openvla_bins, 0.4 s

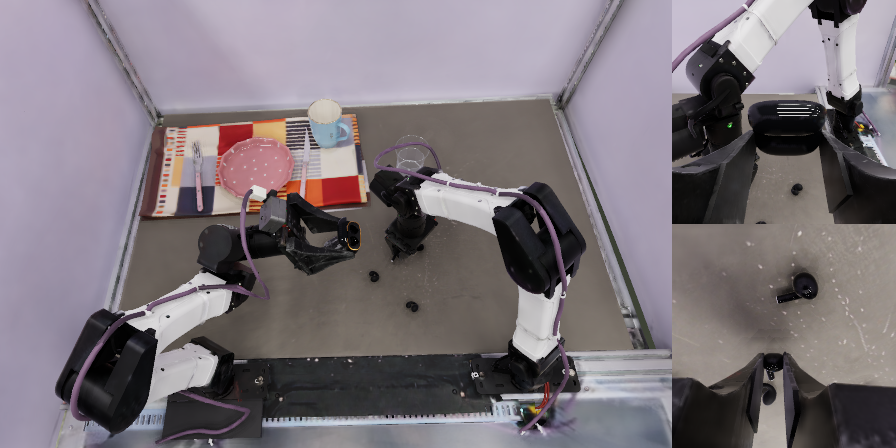R 147 63 1017, 14 38 91, 72 59 -36, 17. L 16 24 750, 96 -15 -25, 1 86 -51, 54. Camera 951, -5 -50 -87

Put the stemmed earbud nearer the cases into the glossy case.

125 124 100 149 74 126 31 128 128 128 128 128 128 37
